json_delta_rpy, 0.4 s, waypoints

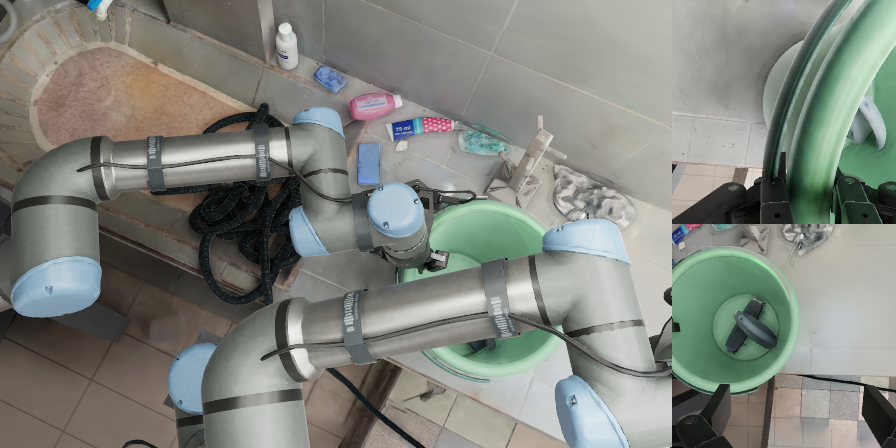R 269 -820 595, 25 6 -97, 0 -100 -6, 87. L 333 -533 272, 3 -21 -98, 18 -96 21, 26. Camera 23 -497 1535, 24 9 -97, 42 -91 2

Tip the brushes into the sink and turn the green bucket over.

{"right": {"position": {"x": 0.0, "y": 0.0, "z": 0.2}, "rotation": {"roll": 0.0, "pitch": -0.1, "yaw": 0.0}}, "left": {"position": {"x": -0.4, "y": 26.7, "z": 14.0}, "rotation": {"roll": 4.1, "pitch": 0.5, "yaw": 1.2}, "grip": 0.00}}
